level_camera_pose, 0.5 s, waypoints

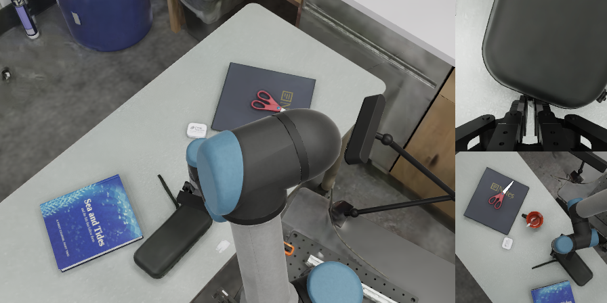R -58 1270 581, 0 100 1, -94 -1 33, 7. Camera 1304, 0 86 51, 100 0 0
R485817395500600501406499533007

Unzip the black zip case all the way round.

R491818391500600500413500549000
